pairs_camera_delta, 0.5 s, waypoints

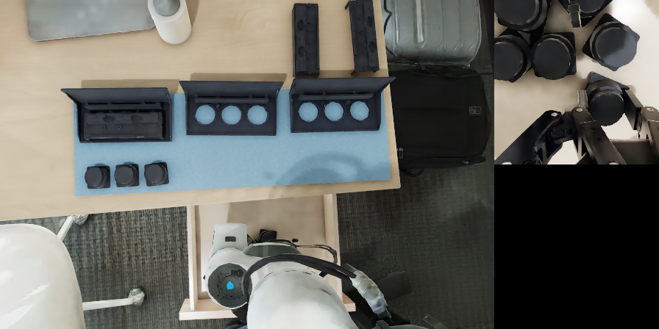R -43 217 984, -5 7 100, -71 69 -9, 40. Camera 793, 4 -7 -100

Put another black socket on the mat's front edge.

position x=-6 y=-68 z=-202 rotation rx=-0.7 ry=+1.1 rz=+7.5 grip=-40
